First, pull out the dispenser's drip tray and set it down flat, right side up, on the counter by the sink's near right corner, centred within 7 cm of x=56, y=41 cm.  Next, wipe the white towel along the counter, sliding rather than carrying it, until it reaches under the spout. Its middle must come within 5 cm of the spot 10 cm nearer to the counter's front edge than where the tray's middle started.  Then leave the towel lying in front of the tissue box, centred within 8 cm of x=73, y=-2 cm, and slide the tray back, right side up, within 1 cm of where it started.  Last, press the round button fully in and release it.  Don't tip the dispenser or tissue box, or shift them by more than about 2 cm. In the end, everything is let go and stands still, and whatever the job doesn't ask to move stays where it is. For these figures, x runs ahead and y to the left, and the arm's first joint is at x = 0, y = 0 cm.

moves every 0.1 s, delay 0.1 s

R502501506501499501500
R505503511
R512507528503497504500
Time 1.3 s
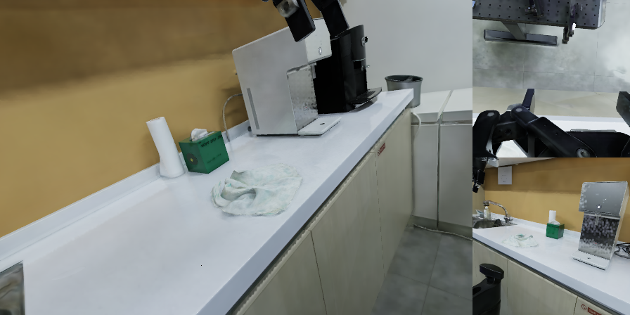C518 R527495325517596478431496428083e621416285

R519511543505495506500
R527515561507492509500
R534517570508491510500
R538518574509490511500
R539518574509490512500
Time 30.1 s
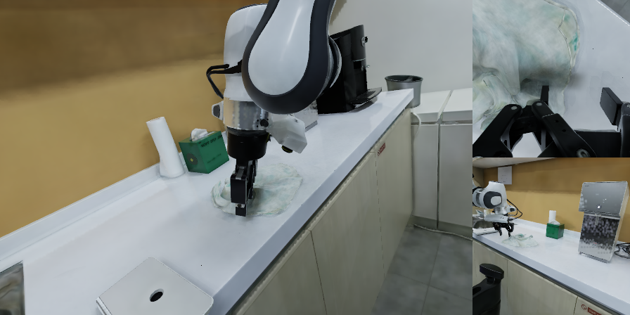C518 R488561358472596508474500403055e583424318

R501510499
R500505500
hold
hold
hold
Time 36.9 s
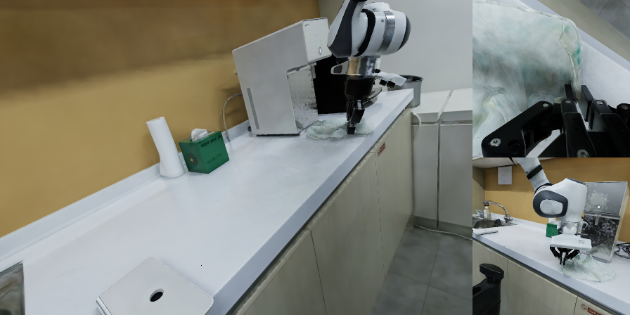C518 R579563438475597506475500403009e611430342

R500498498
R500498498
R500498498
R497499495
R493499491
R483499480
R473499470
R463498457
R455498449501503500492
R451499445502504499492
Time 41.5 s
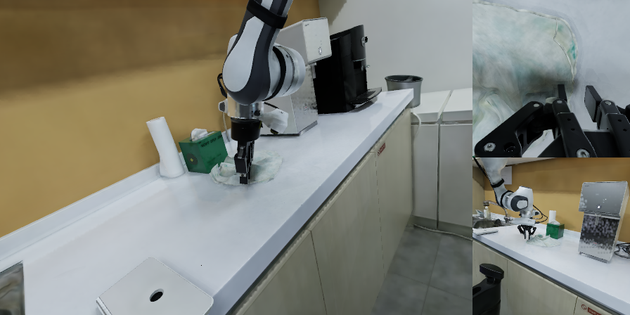C518 R489563397475597506474500403022e579434335

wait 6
R501492499
R501485499
R500470494498500502538
R499456489495501503538
R497452466485503509535
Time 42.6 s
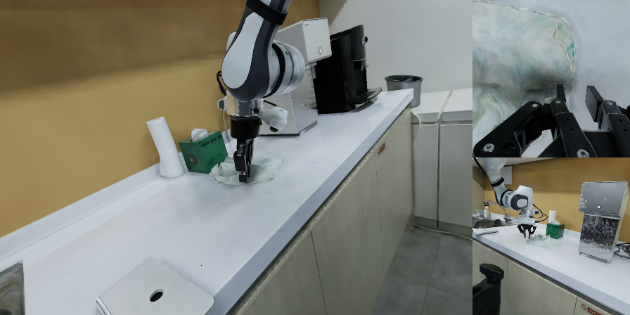C518 R489560396475597506474499403030e581433334

R495454445475505515526
R496460428468505520517
R498466421465505523508
R499472418466506524500
R499474419467507524500
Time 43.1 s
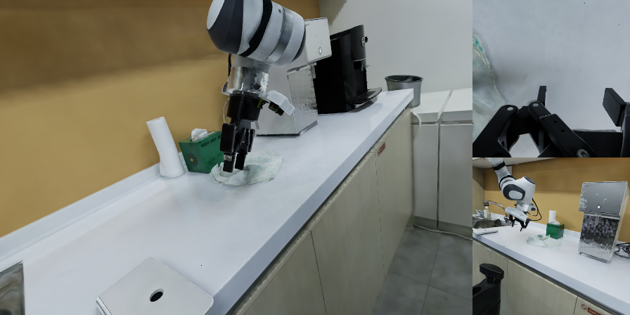C518 R485546374456586474470459414060e589426329

R499480419470509522500
R499485420472511521500
R499493421476515519500
R500499422478517518500
R502505423481520516500
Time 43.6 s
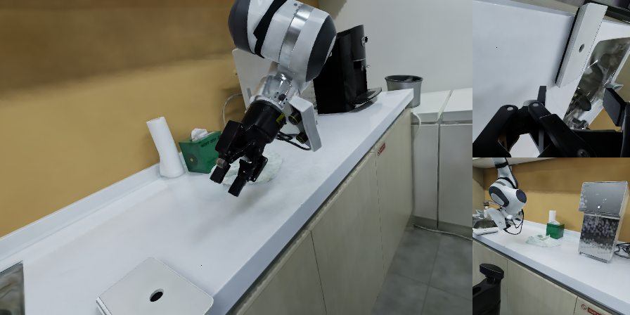C518 R481542342431554451477420444060e593423324

R503509424483521514500
R504514429484523513500
R503517433485523513500
R499528451485526514500
R496538468484529515500e466550570
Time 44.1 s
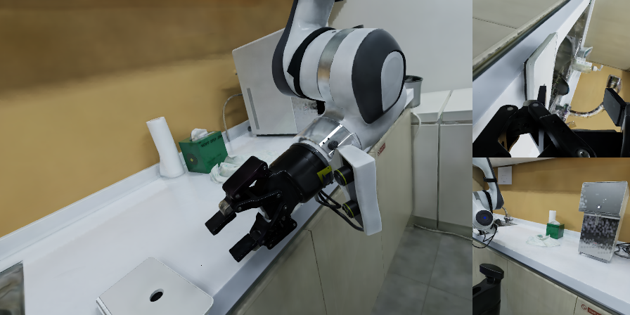C518 R481546311412528461482405474060e590425324

R491549488484531515500e458578591
R489560502484533515500
R482554508489526510500
R474547509494519504500
R467532509498512501500
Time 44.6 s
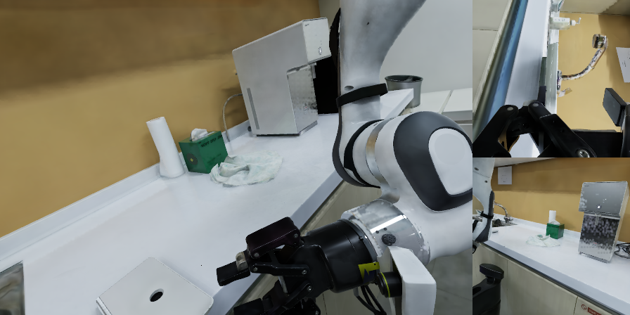C518 R480557304401504487496400499060e578444346

R464517508501507500500
R470508506503504500500
R477505504504503499500
R486505502504503498500
R492506502503503497500
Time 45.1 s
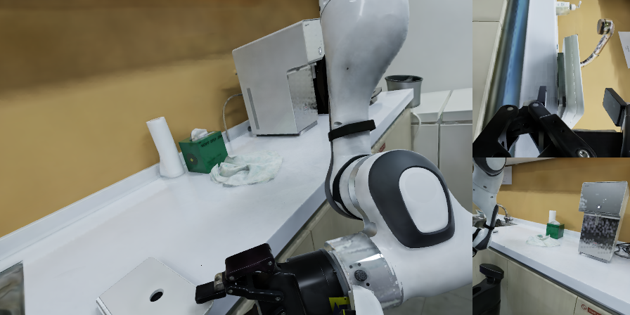C518 R471562305400500493500400502060e572456353

R495507502503503497500
R496507502503502497500
R496507502503502497500
R496507502503502497500
R497506501502502497500
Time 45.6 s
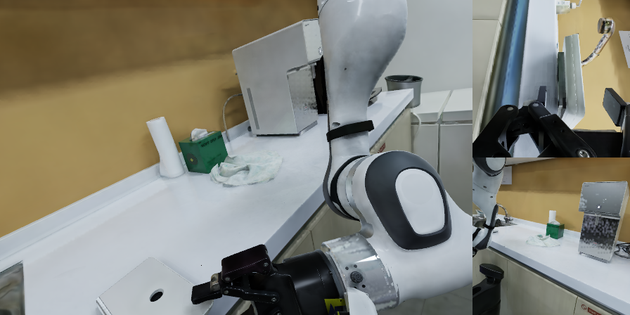C518 R470562305400501494499400501060e572456352

R497505500502501497500
R498503499
hold
hold
hold
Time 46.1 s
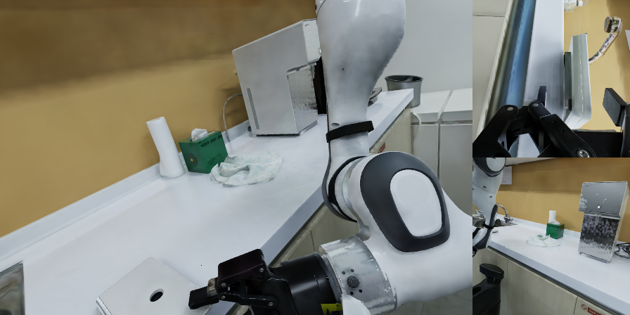C518 R469564305400503495497400499060e571456352

hold
R501500501500500500460
R501500501500500500460
R501500501500500500460
R501500501500500500460
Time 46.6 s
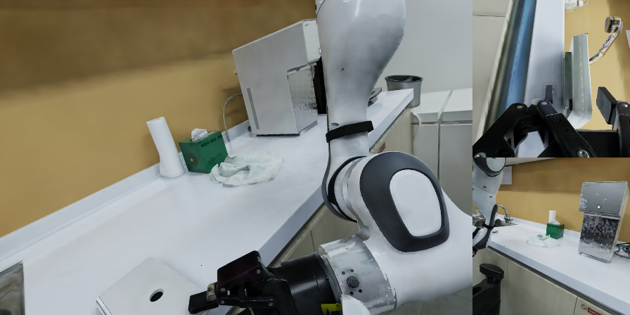C518 R469564305400504495496400499043e571456352

R501500501500500500462
R501500501500500500472
R502502502500500500475
R502502502500500500475
R502502502500500500475
R502502502
R502502502
R502502501
R502502501
R502497501
R502493501
R502481501
R502469502
R507458510
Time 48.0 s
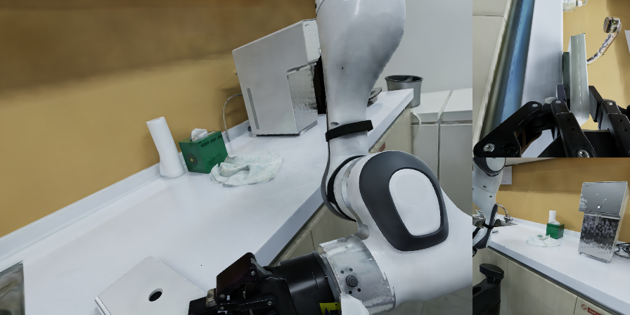C518 R469563305400503495497400499025e571456352

R512448517499500501490
R524449535499501501490e547442476
R534453549499502500490e551441471
R543460558499504500490
R547463559500504501490
